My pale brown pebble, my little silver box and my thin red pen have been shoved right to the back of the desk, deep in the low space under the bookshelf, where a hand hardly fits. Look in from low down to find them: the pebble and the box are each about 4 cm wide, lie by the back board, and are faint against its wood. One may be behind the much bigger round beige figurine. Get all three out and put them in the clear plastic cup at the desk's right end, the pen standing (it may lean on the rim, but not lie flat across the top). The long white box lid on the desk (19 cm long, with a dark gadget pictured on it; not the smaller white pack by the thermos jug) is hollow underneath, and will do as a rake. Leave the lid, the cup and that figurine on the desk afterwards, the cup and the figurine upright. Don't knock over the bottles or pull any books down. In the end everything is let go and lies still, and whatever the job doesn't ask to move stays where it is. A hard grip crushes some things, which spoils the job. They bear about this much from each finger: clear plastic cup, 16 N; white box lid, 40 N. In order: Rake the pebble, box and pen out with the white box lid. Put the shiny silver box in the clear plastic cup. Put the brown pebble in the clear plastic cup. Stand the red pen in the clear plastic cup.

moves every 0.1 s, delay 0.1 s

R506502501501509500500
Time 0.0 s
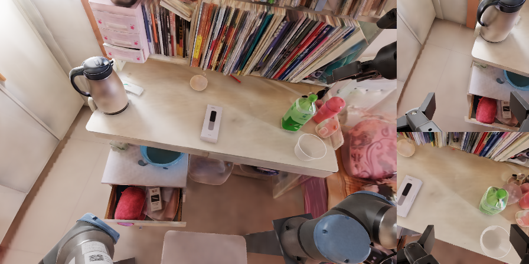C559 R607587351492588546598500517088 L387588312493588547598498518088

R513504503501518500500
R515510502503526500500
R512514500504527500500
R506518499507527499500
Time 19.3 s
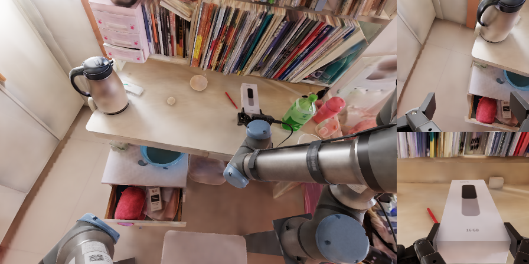C559 R577671391508524597600500492075 L387588312493588547598498518088

R534500553500505500490
R536501557500504500490
R538501559500503500490
R538501558
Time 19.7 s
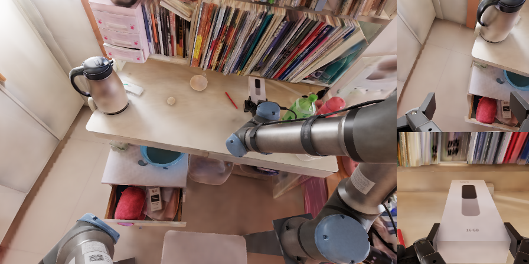C559 R590671411513524596599500486075 L387588312493588547598498518088

R536501554
R534501551
R526501538
R518501527
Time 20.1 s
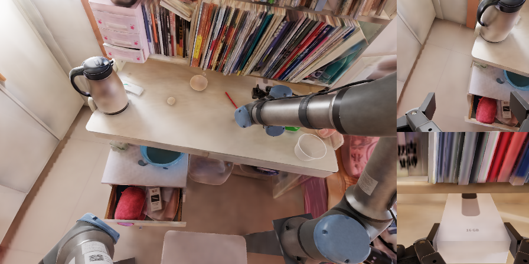C559 R602671430514524596599500486075 L387588312493588547598498518088

R508503512
R504505507
R501513501
R501519501
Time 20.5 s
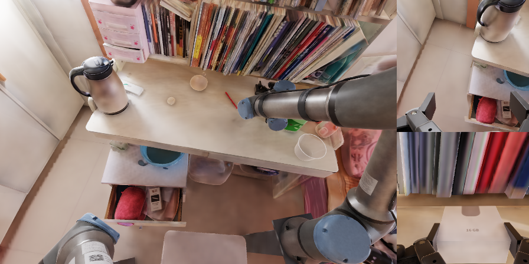C559 R604673434514524596599500486075 L387588312493588547598498518088

R500524500
R500525500
R497516493
R493507486
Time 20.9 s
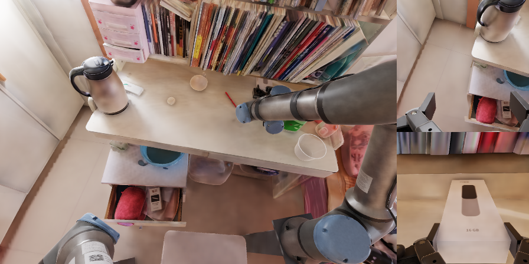C559 R604680433514524596599500486075 L387588312493588547598498518088

R483500472
R477499463
R472499453
R473499452
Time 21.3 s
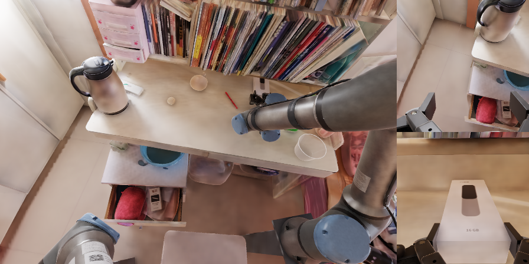C559 R598681423514524596599500486075 L387588312493588547598498518088

R475499450
R477499449
R481499447501498500490
R483499446
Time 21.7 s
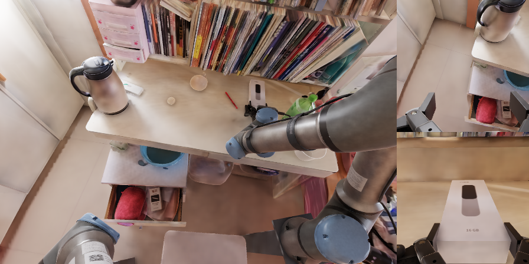C559 R588681402513524596599500486075 L387588312493588547598498518088

R486499446500497500490
R486499446
R487500446500497500490
R487500446
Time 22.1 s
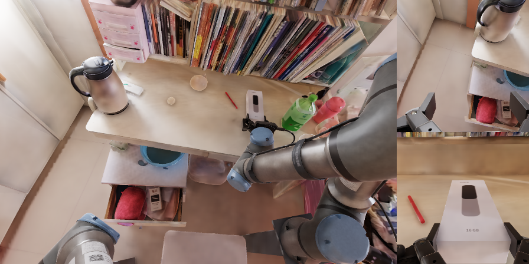C559 R583681382510524597599500489075 L387588312493588547598498518088

R488500448500497500490
R488499450500497500490
R491500462
R493500473
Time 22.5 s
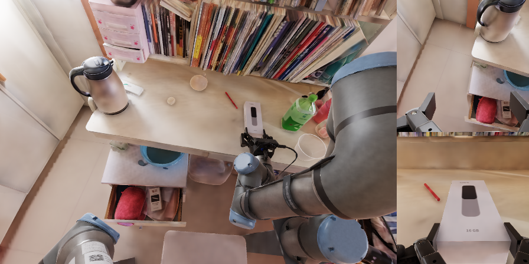C559 R579681364507524597600499493075 L387588312493588547598498518088

R497492489
R498484497
R493474504500498501490
R487471506
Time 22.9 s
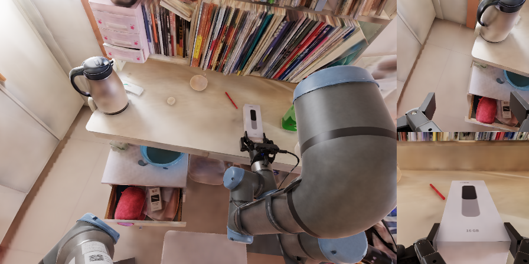C559 R577676361506524597600500494075 L387588312493588547598498518088

R467481507500494500490
R452496507500493500490
R440505507500490500490
R439505508500491500490
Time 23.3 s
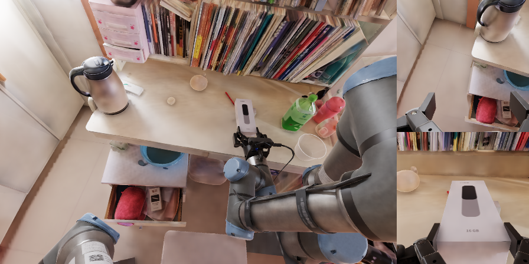C559 R562672364498524597600500502075 L387588312493588547598498518088

R442505508500490499490
R445506508500491500490
R461515505500494500490
R476524503500497500490
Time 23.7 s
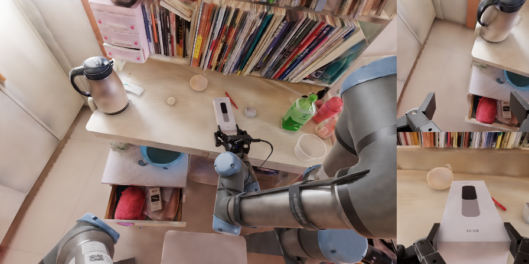C559 R542674367487524596599500514075 L387588312493588547598498518088

R493526501
R497522501
R500512500
R501506500
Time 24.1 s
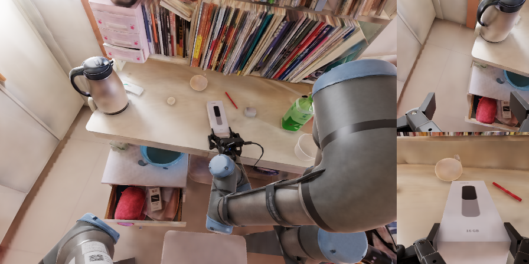C559 R540683367486524596599500514075 L387588312493588547598498518088

hold
hold
hold
R500500499500500500514
R501500498500500500513
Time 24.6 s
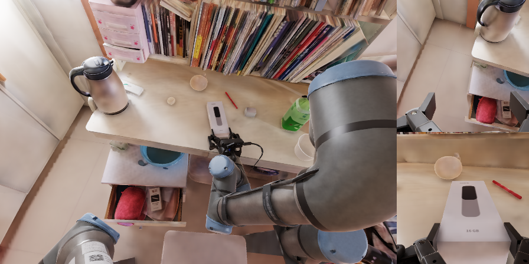C559 R540683367486524596599500514075 L387588312493588547598498518088

R501491496500500500513
R501483496500500500507
R504464495498500500500
R508453495495501500500
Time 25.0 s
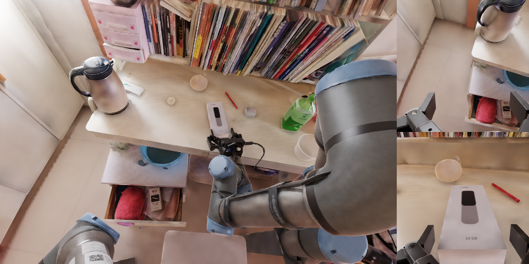C559 R541678366486524596599500514088 L387588312493588547598498518088

R525465509482503500495
R539486524471504499495
R552501535463506499492
R550500533463506499500
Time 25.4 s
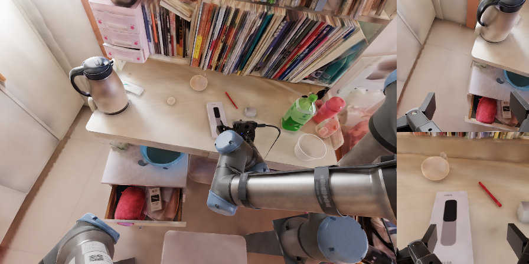C559 R553669372491553585600501510083 L387588312493588547598498518088

R551501534463507499493
R551501533463506498500
R548501531466505498494
R544500528469505499500
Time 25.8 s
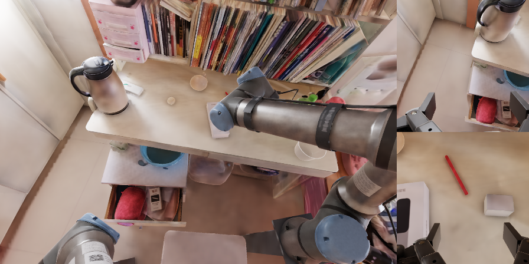C559 R571669384499586552600501501075 L387588312493588547598498518088

R531501520478504499500
R522501514484503499500
R510501506493501500500
R505500503497500500500
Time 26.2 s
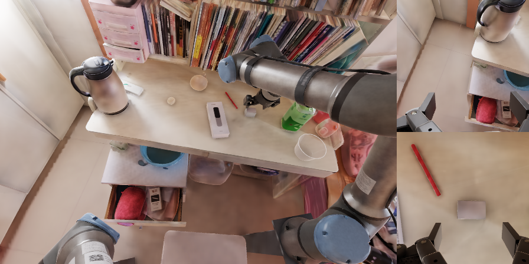C559 R581669390501595531600500497073 L387588312493588547598498518088

hold
hold
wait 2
R500509503500501500500
R500518506
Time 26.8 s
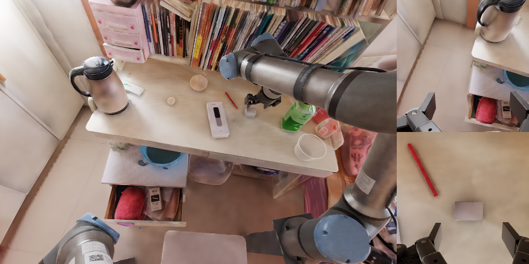C559 R581669390501595531600500497073 L387588312493588547598498518088

R500533510500503500500
R500541512500504500500
R501538511500503500492
R501529509500501500492
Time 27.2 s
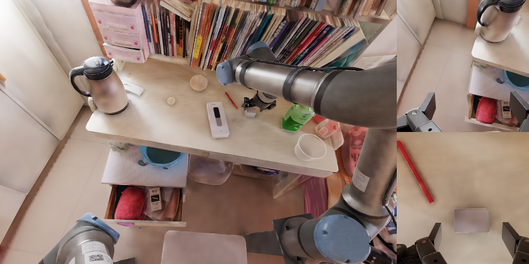C559 R580680393502595531600500494073 L387588312493588547598498518088

R501513505500500500493
R500506502
hold
hold
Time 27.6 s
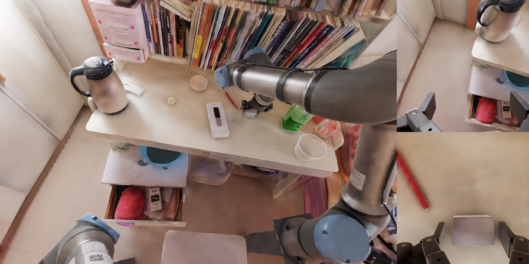C559 R580686395502595531600500493065 L387588312493588547598498518088

R501500500500500500460
R501500500500500500460
R501500500500500500460
R500500500500500500460
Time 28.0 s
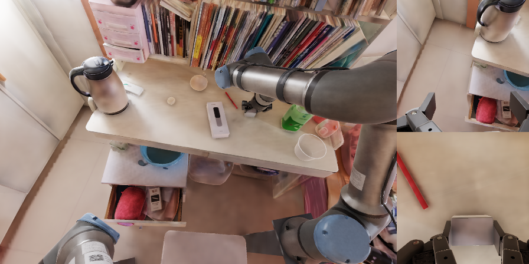C559 R580686395502595531600500493049 L387588312493588547598498518088

R501493499500500500460
R501485497500500500460
R503466493
R505453489500501500490
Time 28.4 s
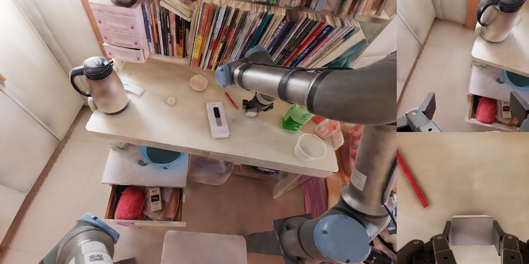C559 R581681394503595531600499493048 L387588312493588547598498518088

R511446473499506501490
R516449460499511501490
R523465444499517501490
R527479439498520500490
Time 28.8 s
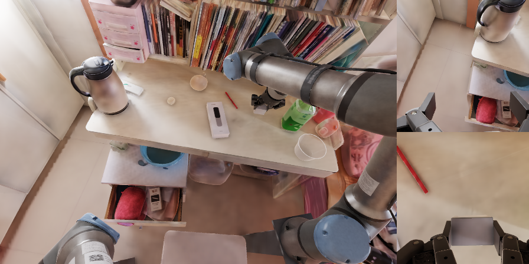C559 R587663381505596529598500481048 L387588312493588547598498518088

R537492438498522501490
R544494443498521501490
R554498453499519501490
R560499461498517500490
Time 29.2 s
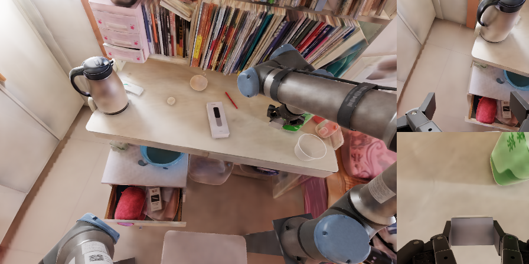C559 R602661360511596524590501456048 L387588312493588547598498518088

R567502470499514500490
R569503475499513501490
R565503480499511501490
R559502482499510501490
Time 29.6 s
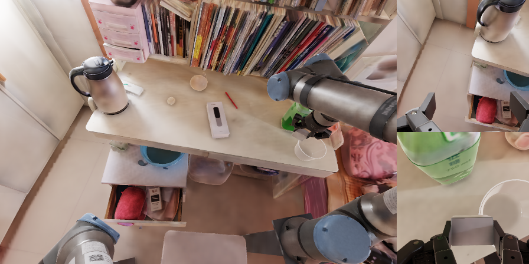C559 R624662351514597521582500443048 L387588312493588547598498518088

R542502487499506500490
R530502490500504500490
R513501496
R505500498
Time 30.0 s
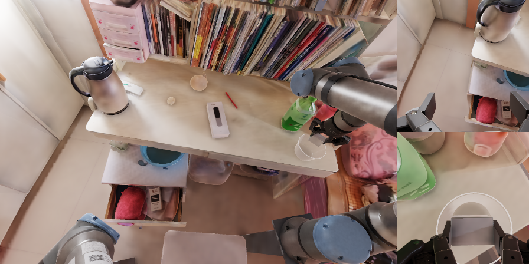C559 R639662346516597519577500436048 L387588312493588547598498518088

hold
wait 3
R500507500
R501515500
R502528499
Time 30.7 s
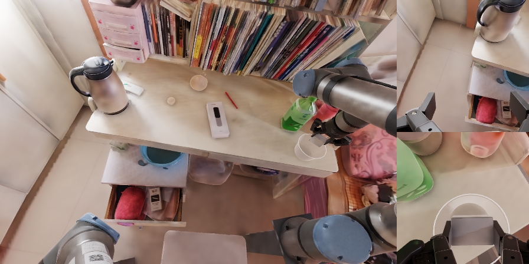C559 R639664347515597519577500436048 L387588312493588547598498518088

R502534499
R502534499
R501530500
R501524499
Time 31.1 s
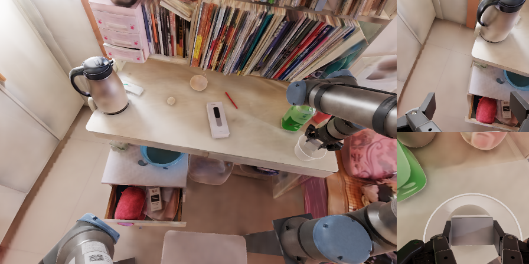C559 R640676347516597519577500436048 L387588312493588547598498518088

R500521499
R500513499
R500508499
R500504499499500500514
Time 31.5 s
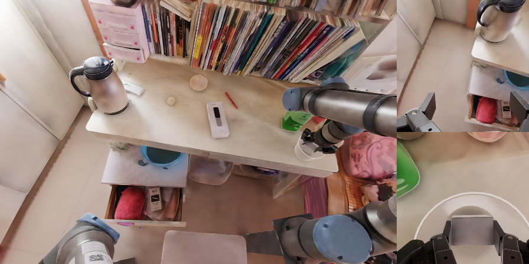C559 R640681346516597519577500436048 L387588312493588547598498518088

R500504499499500500508
R500502500500500500508
hold
hold
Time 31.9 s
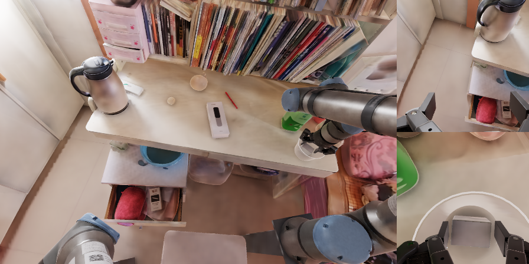C559 R640682346515597519577500436056 L387588312493588547598498518088

hold
hold
R500492500
R500484500
R499463501
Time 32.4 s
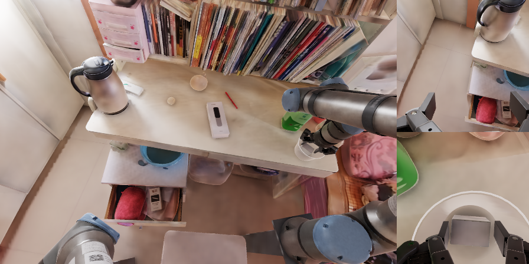C559 R640680346516597518577500436056 L387588312493588547598498518088

R498449501
R476448505501495500500
R455458509502491500500
R434477513503486499500
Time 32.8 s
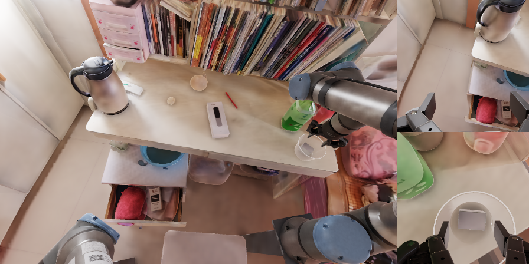C559 R632663347515597520580500440056 L387588312493588547598498518088

R429488514503486499500
R425498515503485499500
R425498517503486500500
R427500519503486500500
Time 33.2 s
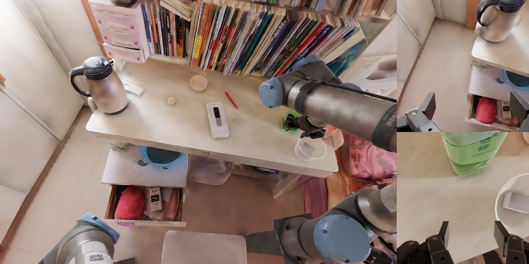C559 R606660353511596526590501456056 L387588312493588547598498518088

R427501521503486499500
R428503523503486499500
R427504525503487499500
R429506527503488500500
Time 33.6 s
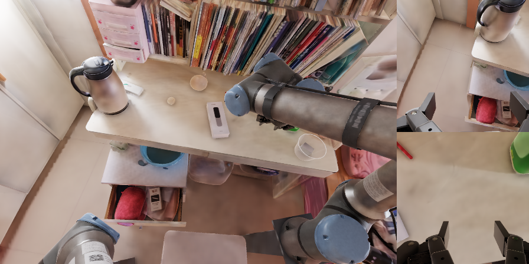C559 R579660361507595531596502472056 L387588312493588547598498518088

R429508528502488500500
R430509529502489500500
R430509530502489499500
R430509529503489499500
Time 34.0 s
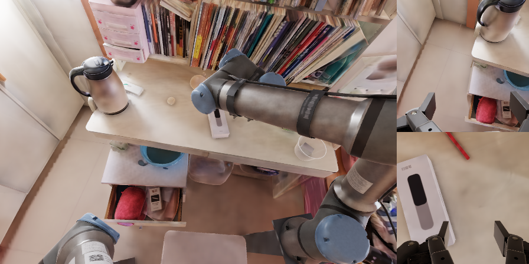C559 R553663371502594535599503486056 L387588312493588547598498518088

R431509529503488499500
R430509529502488499505
R430509530502488499505
R430509530502489499506
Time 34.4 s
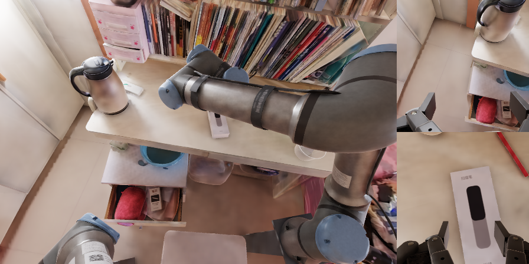C559 R527666382498593538600501501061 L387588312493588547598498518088

R431509528502489500500
R430509529502489500500
R431509528502488500500
R435509526502489499500
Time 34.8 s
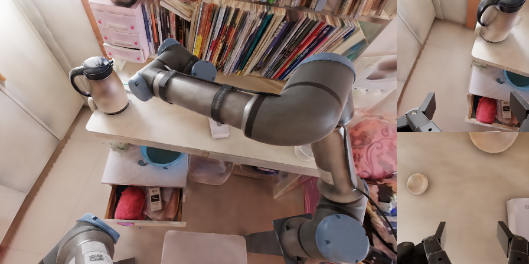C559 R505669391493592540599501513063 L387588312493588547598498518088

R441509524502490499500
R457507517501493499500
R470505512501495500500
R487503505
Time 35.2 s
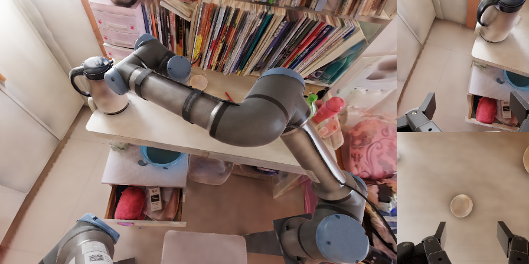C559 R485671400490591541597500525063 L387588312493588547598498518088

R494502502
hold
hold
hold
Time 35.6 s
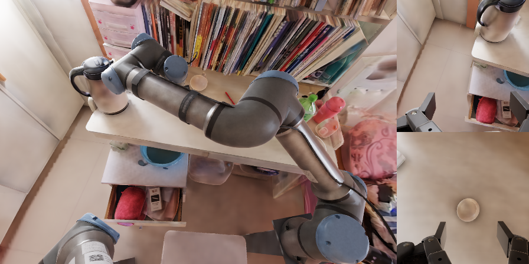C559 R483672400489591541597500526063 L387588312493588547598498518088

hold
R498509504
R497517508
R495531515
R495539519
R496536517
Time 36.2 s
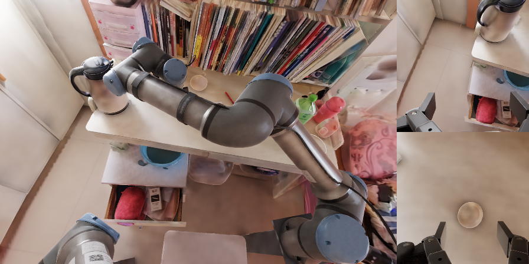C559 R481681404489591541597500526063 L387588312493588547598498518088

R498528513
R499513506
R500507503
hold
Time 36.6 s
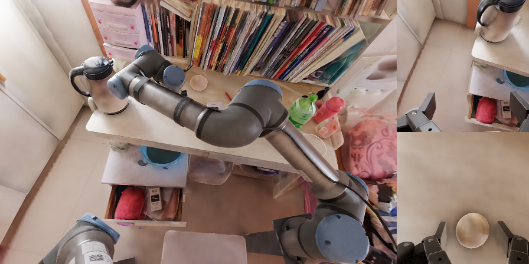C559 R481688407489591541597500526063 L387588312493588547598498518088

hold
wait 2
R501500501500500500460
R501499501500500500460
R500499500500500500460
